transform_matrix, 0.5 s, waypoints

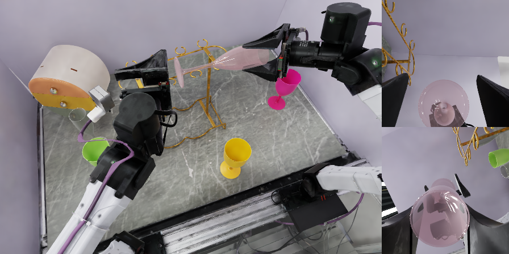R 278 -119 441, 65 71 -26, -36 -1 -93, 51. L 301 87 438, 98 -20 -1, 1 -1 100, 91. Camera -85 147 833, 49 -16 -86, -32 -95 0
right matrix: 0.668 -0.360 0.651 0.278 -0.700 -0.008 0.714 -0.119 -0.252 -0.933 -0.257 0.441; gripper: 0.051
left matrix: 0.205 0.009 0.979 0.301 0.979 -0.010 -0.205 0.087 0.008 1.000 -0.011 0.438; gripper: 0.091

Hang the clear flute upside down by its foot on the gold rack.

right matrix: 0.668 -0.360 0.651 0.277 -0.700 -0.008 0.714 -0.119 -0.252 -0.933 -0.257 0.440; gripper: 0.011
left matrix: 0.264 0.010 0.964 0.287 0.964 -0.012 -0.264 0.068 0.009 1.000 -0.013 0.438
